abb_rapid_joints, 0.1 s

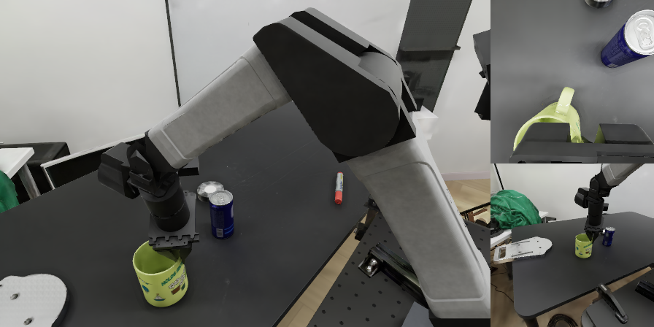R joints 17 127 87 -41 19 58, 410 108 84, 25 -27 -93, -68 -73 2, 5. Camera 72 304 540, 56 -62 -55, -74 -67 0
MoveAbsJ [17.5,126.6,86.9,-40.5,19.1,58.4], vmax, fine, tool0;
g_MoveTo 5.0;

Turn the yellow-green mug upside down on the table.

MoveAbsJ [19.9,117.0,80.2,-37.6,18.1,52.7], vmax, fine, tool0;
g_MoveTo 0.0;
